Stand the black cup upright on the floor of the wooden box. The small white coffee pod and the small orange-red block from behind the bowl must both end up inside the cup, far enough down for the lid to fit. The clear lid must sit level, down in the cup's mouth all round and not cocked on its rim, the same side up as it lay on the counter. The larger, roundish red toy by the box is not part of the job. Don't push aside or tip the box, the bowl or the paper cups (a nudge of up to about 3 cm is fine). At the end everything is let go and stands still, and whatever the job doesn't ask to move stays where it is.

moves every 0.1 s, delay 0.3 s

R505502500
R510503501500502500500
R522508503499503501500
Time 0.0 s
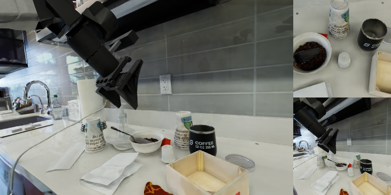C505 R487515347554569548567500426073

R534514504498505502500
R551524508496507504471
R558531509494507505471
R565533510495508505484
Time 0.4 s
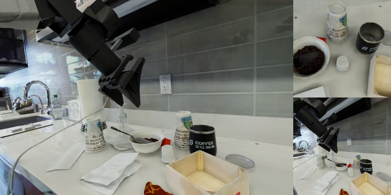C505 R490514348556567548566500425073

R566532509495508505506
R567530509496508505500
R566530509496508504500
R556529506495507505500
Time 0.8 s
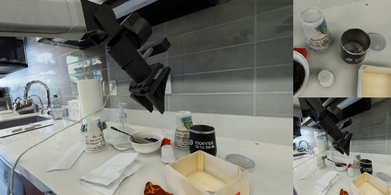C505 R510521351558571541558499419045

R547529504495507505500
R534524501496506504500
R524520499497505503500
R513517496497504503500
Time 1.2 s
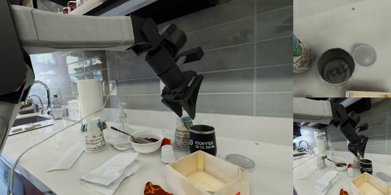C505 R530527354559573535552499414045

R508515496497503503500
R505516495497503504500
R504518495497503504500
R504520495497503504500
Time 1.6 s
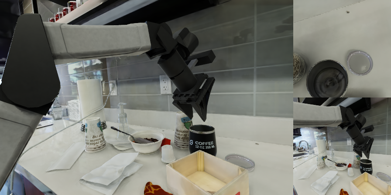C505 R537529355560573533550498413045

R504520495497503504500
R503519495497502504500
R502515497498502504500
R499509498
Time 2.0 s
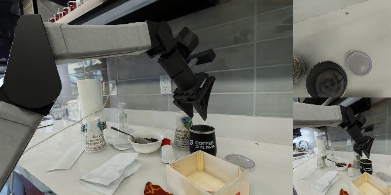C505 R538529355560573532549498413045

R499503499
hold
hold
hold
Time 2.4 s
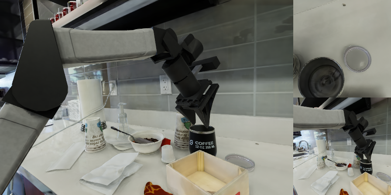C505 R538533354558576529547498412045

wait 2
R500498501
hold
R500498501
R500498501
R500498501
R505500503501499498500
R510502506502500496500
R522507511504500494500
R528515514504500493500
R526526512502500496500
R520534509
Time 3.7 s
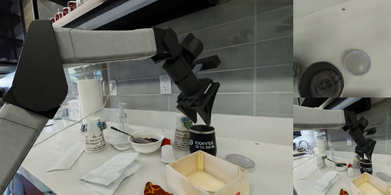C505 R541532355561573531547498412045

R511537504497499503500
R508535503497499504500
R504529502497499504500
R502527501497499504500
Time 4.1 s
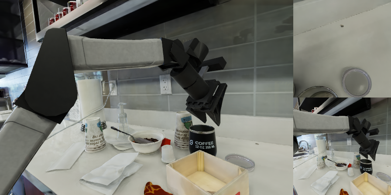C505 R549535359566567534546499411045

R502521501498499503500
R501516501
R501513501
R501513500
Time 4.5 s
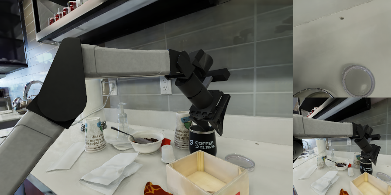C505 R551542360564570532546499411045

R500514500
R499514499498499502500
R498515499498499503500
R498514499498499503500
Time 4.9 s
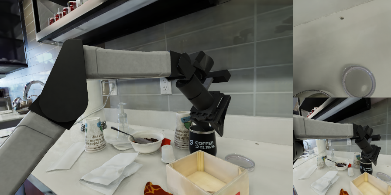C505 R551543360564569532546499411045

R498513500498499502500
R499511499
R500506500
hold
